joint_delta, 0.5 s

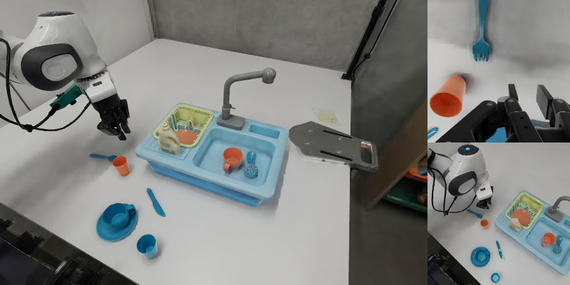R joints 40 47 -25 -116 31 157 71, 570 95 73, 6 -11 -99, 97 24 3, 30. Camera 205 -375 545, 65 28 -70, 39 -92 0

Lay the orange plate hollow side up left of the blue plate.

R321448514609458374261501
